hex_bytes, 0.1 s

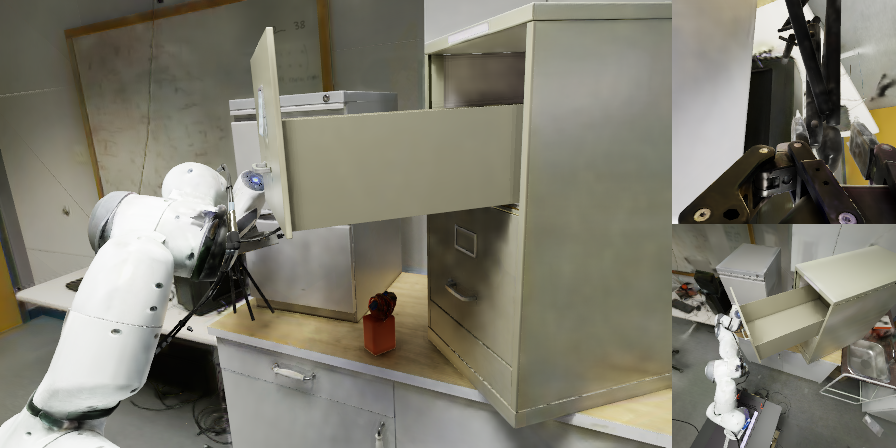R -347 368 1261, -41 65 64, -83 2 -56, 33. Camera 627, -2 25 97, 100 6 0

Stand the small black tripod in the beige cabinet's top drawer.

7758796F986C8497A8FFE
